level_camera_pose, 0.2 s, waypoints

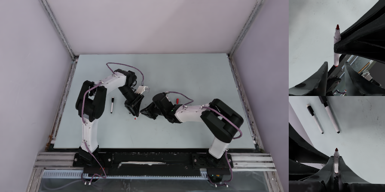R -37 898 437, -58 65 48, 50 76 -42, 8. L -75 890 420, 49 77 -41, 59 -64 -49, 26. Camera 974, -3 86 51, 100 3 0
R491724359442565548550576458008 L481722355549577459559436451026

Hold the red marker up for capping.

R491724359442565548550576458000 L483725354549577459560436452027
